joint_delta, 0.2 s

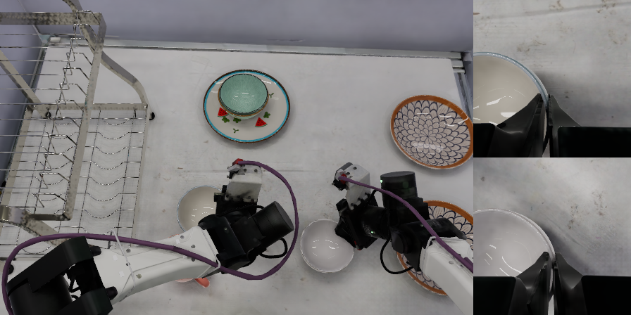R joints 11 73 35 -22 -25 -19, 244 -195 55, 37 49 -78, 64 -75 -17, 4. L joints -60 101 61 -24 -46 -46, 274 38 76, 78 9 -62, 1 -99 -13, 6. Camera -9 25 908, 43 0 -90, 3 -100 1

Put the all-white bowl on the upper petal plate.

R500483522481498502496 L500500500500500500494
